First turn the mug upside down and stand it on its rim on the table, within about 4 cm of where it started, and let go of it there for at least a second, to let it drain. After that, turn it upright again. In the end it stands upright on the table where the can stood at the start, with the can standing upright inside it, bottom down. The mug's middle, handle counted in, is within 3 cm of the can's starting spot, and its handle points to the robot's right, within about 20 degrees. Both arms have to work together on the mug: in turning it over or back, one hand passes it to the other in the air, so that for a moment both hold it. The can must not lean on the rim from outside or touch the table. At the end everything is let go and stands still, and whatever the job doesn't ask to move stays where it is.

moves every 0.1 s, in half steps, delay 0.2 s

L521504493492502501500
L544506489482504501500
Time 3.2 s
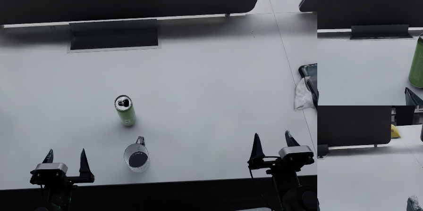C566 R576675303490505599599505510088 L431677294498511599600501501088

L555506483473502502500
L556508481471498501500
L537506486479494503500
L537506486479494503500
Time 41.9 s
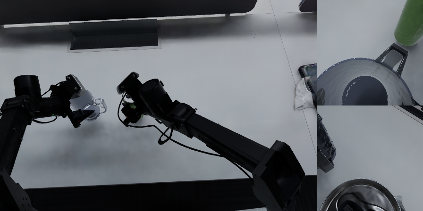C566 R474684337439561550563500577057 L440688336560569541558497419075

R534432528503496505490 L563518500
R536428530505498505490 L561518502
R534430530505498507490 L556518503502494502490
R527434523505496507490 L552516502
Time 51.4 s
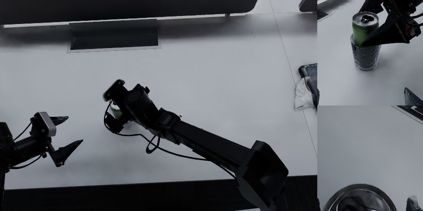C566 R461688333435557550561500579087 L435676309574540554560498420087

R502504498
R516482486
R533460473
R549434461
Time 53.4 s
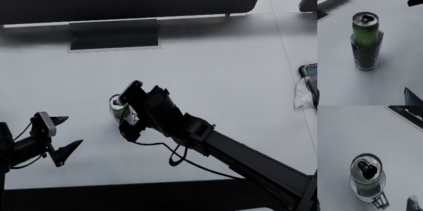C566 R476669321435558550561500579087 L435676309574540554560498420087

hold
hold
hold
hold
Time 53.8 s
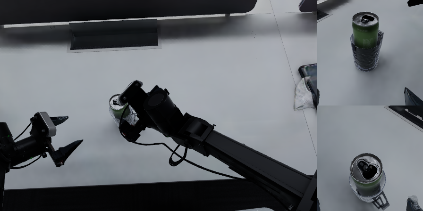C566 R476669321435558550561500579087 L435676309574540554560498420087

hold
hold
hold
hold
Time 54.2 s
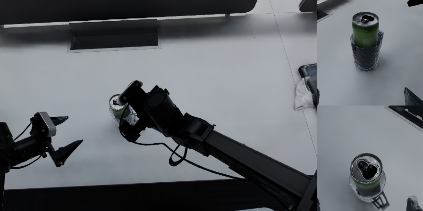C566 R476669321435558550561500579087 L435676309574540554560498420087

hold
hold
hold
hold
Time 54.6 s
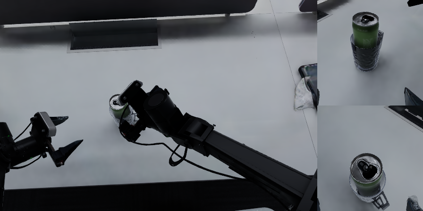C566 R476669321435558550561500579087 L435676309574540554560498420087

done
